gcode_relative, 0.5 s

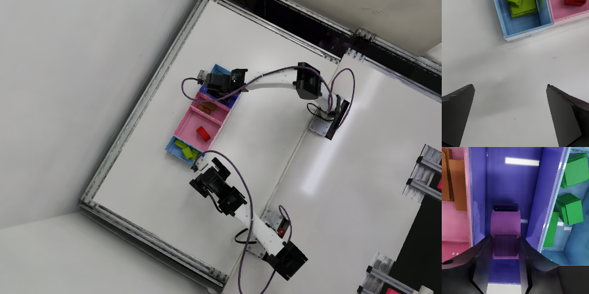R 452 -134 75, 37 2 -93, 8 -100 1, 31. L 329 207 142, 61 -17 -78, -28 -96 -1, 88. Camera 276 203 1336, 6 -10 -99, -88 -48 0

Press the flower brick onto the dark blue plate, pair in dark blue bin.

T1 G91 G1 X-0.3 Y0.1 Z-0.4 A0.2 B0.2 C0.5 S42.9
